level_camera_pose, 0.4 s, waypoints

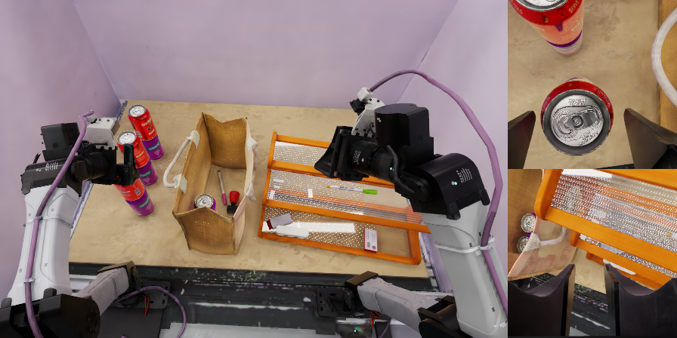R 167 490 343, -38 61 69, 92 35 20, 26. L -342 632 406, 11 72 69, 99 -4 -12, 82. Camera 860, 2 83 55, 100 -2 0
R542623336462561569592535520026 L415658352511572569599496488082

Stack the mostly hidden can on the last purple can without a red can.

L408634352512571569599496487082
